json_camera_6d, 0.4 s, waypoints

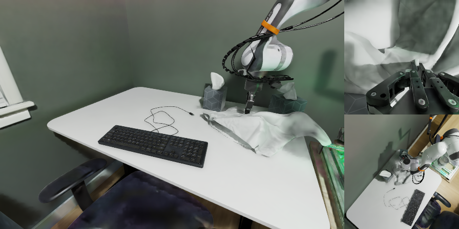R 380 -16 840, -1 90 44, -38 41 -83, 9. Camera 429, -1 -90 -44
{"arm": {"position": [0.380, -0.016, 0.840], "rotation": [0.925, 0.177, -0.336, -0.380, 0.408, -0.830], "gripper": 0.009}}

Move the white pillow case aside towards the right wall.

{"arm": {"position": [0.377, -0.020, 0.842], "rotation": [0.919, 0.170, -0.355, -0.393, 0.409, -0.824], "gripper": 0.000}}
